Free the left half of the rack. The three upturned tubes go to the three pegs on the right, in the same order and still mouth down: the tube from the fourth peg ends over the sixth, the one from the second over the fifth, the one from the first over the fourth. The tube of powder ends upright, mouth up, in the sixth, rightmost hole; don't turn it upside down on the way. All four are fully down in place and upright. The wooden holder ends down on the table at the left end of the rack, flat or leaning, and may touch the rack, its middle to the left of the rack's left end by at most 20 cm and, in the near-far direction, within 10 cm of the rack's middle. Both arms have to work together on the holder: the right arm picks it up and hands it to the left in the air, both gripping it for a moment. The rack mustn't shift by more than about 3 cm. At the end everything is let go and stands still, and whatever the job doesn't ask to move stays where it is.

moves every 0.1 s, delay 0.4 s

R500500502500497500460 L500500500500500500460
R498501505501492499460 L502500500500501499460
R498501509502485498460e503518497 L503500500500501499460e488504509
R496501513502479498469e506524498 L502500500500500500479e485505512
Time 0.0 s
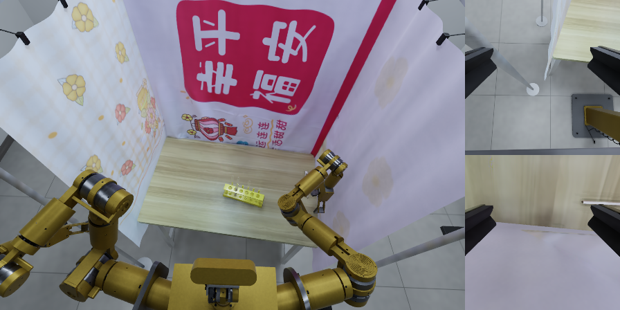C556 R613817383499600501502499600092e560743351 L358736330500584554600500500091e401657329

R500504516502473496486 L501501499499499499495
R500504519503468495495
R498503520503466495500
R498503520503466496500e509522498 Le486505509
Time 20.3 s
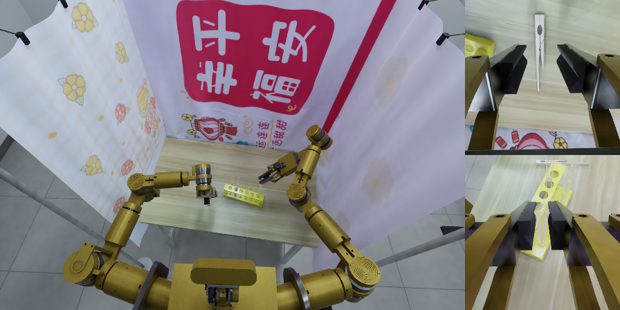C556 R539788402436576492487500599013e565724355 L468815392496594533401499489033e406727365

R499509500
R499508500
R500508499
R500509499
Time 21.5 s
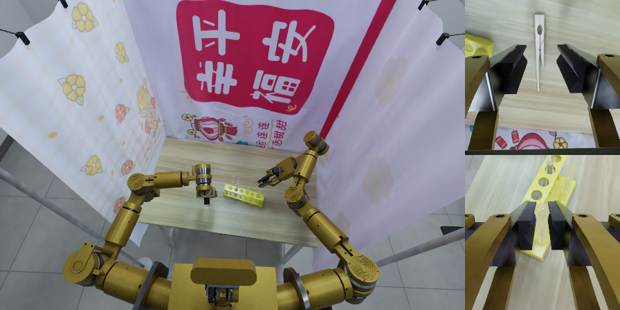C556 R539799402436576492487500599013e565731355 L468815392496594533401499489033e406727365

R499505500
R500504500
R500502499
hold
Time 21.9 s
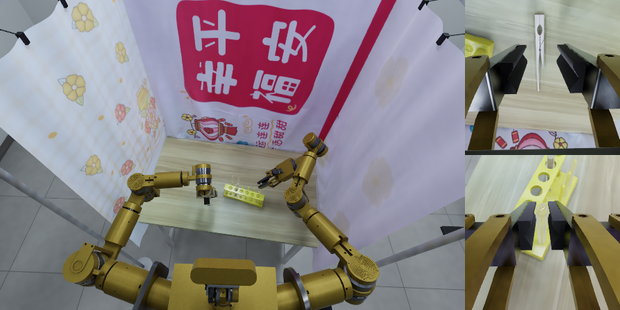C556 R539802402436576492487500599013e565733355 L468815392496594533401499489033e406727365

hold
hold
R500500500500500500514
R500500500500500500512
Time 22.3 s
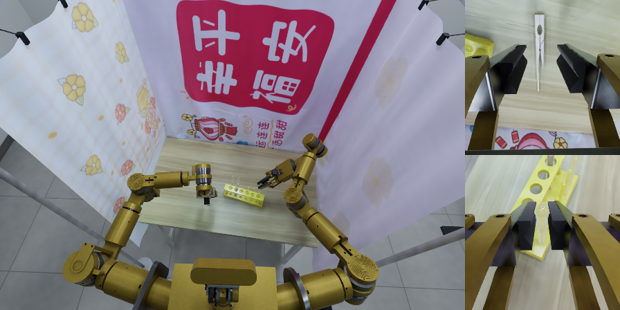C556 R539803402436576492487500599013e565733355 L468815392496594533401499489033e406727365

R500500500500500500509
hold
hold
hold
R500496500
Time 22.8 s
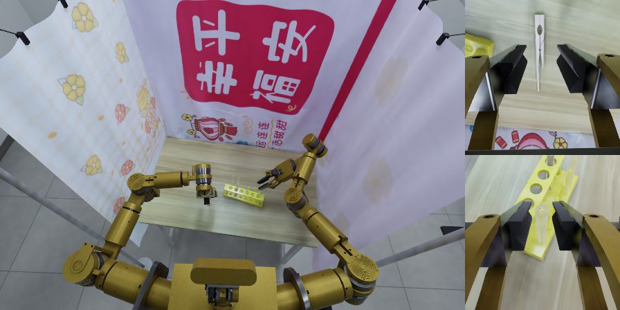C556 R539803402436576492487500599023e565733355 L468815392496594533401499489033e406727365

R500492500
R500482501
R500473501
R500470501
R500470501
R494478503501501499500
R488485505
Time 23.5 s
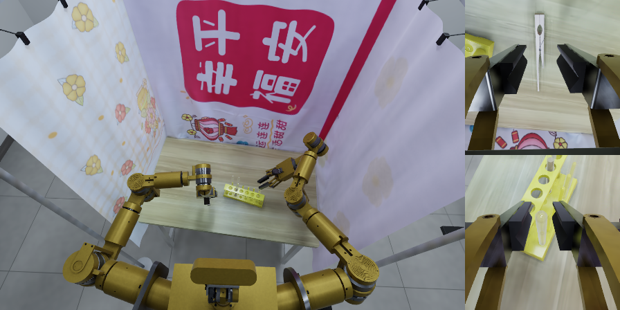C556 R539797402436576492488500599023e565730355 L468815392496594533401499489033e406727365

R474493507500501499500
R462497510500502498500
R449497511501502497500
R443497513501502496500
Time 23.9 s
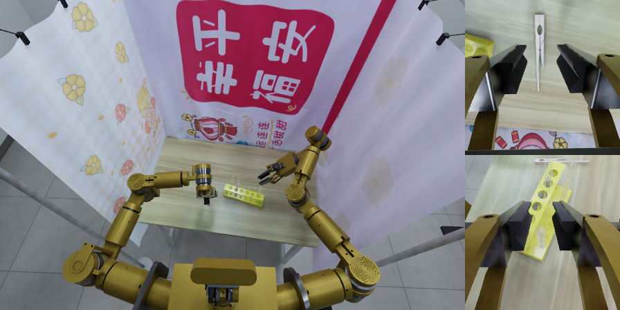C556 R537787403436577493489500599023e563724354 L468815392496594533401499489033e406727365

R452503509501500497500
R465510506501500498500
R483513502
R496514499
